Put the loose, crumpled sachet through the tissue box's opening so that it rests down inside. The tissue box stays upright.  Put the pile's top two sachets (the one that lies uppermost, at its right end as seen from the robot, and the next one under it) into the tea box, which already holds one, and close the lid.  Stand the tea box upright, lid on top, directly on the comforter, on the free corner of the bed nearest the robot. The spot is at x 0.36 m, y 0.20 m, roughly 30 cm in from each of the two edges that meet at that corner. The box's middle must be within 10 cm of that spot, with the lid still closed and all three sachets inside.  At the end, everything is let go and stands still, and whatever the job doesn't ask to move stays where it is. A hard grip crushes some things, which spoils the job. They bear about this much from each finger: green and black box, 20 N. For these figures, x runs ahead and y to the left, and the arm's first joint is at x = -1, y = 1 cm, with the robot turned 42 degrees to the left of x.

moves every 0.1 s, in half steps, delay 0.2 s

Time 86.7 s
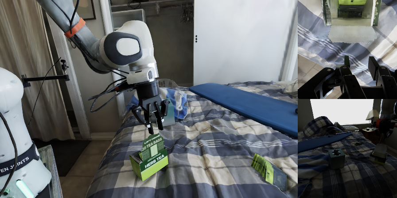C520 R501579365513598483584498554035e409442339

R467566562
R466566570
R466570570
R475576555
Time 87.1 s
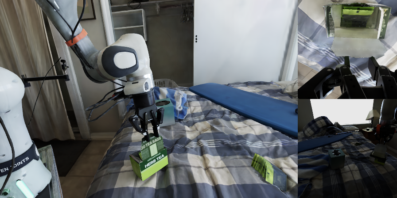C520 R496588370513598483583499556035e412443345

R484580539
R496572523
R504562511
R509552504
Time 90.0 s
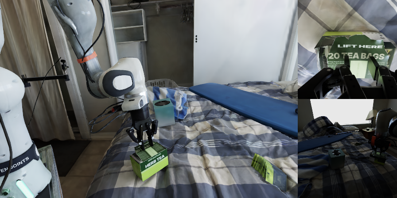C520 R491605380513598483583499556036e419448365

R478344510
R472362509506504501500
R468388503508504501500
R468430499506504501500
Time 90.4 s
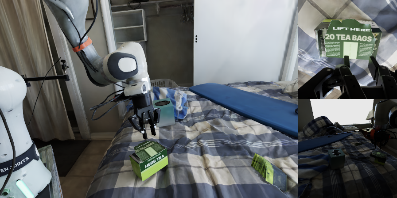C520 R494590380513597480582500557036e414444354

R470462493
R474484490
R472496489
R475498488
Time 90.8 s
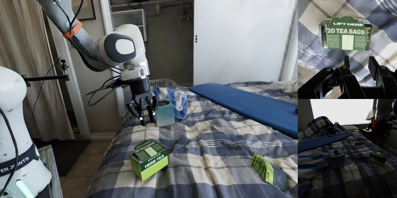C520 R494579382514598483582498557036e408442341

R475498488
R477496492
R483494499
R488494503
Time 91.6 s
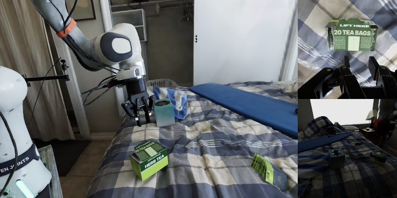C520 R490578381513598483583499555036e406442336

R504502500
R504502500
R505502498
R505502498
R505502498
R505502498
R505502498
R504502500
R506502501
R506500501
R505498502
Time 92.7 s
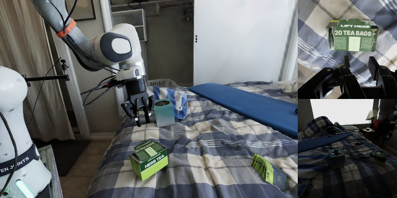C520 R490579380512598483583499555036e406442336

R505498502
hold
hold
hold
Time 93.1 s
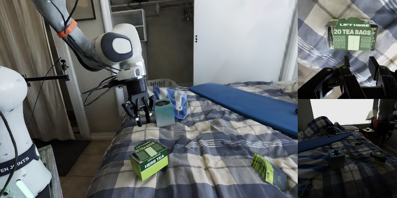C520 R490578380513598482583499555036e407442337

hold
hold
hold
hold
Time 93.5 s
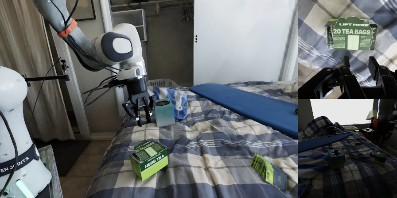C520 R491578380513598482583499555036e407442337

done
